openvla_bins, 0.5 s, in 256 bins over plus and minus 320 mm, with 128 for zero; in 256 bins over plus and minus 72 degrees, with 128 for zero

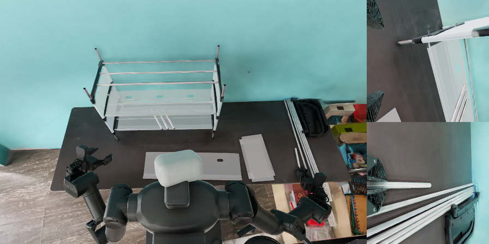R 737 292 1369, 7 -49 87, 100 4 -5, 11. L -457 169 1280, 33 -35 88, 92 31 -22, 92. Camera 1360, -2 -50 -87

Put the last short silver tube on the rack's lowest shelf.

108 118 111 129 126 125 0 128 128 128 128 128 128 255
